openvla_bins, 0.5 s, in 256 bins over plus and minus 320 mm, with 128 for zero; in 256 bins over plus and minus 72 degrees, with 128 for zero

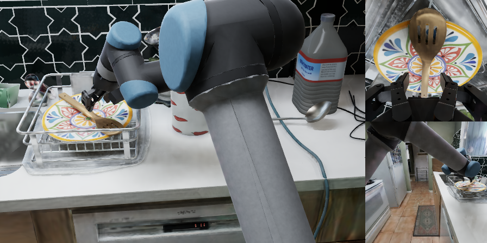R -236 -54 1183, -37 49 79, -68 44 -59, 53. Camera 694, 0 -86 -50

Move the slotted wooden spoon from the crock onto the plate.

137 113 107 128 128 128 205
